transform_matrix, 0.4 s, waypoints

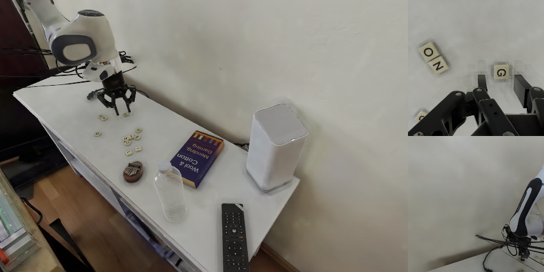R 482 96 30, -2 0 -100, 89 -45 -2, 35. Camera 164 -610 563, 53 48 -70, 65 -76 -3
matrix: 0.451 0.892 -0.016 0.482 0.893 -0.451 0.002 0.096 -0.005 -0.015 -1.000 0.030; gripper: 0.035

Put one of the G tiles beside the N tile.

matrix: 0.457 0.889 -0.001 0.489 0.889 -0.457 -0.002 0.095 -0.002 0.000 -1.000 0.014; gripper: 0.034
